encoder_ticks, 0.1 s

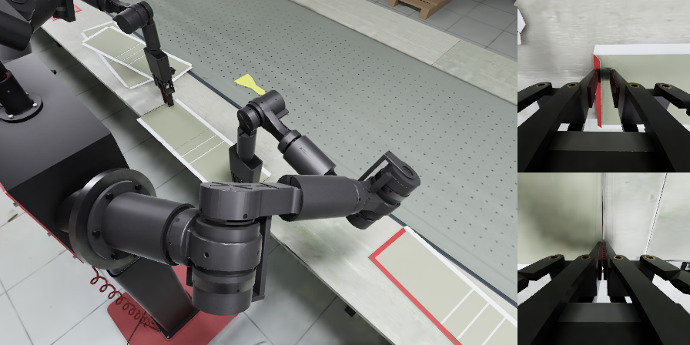R joints -39 59 43 -115 66 97 89, 292 -148 18, 0 10 -100, -1 -100 -10, 1. L joints 35 30 -29 -114 -79 79 -71, 380 386 26, -1 0 -100, -2 -100 0, 20. Camera -74 -587 893, 42 43 -80, 71 -70 0
1602,2722,2536,743,2794,3157,3058,1,2448,2395,1723,755,1153,2943,1240,20

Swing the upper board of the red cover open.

1602,2721,2533,744,2794,3160,3055,0,2449,2396,1723,754,1155,2940,1237,22
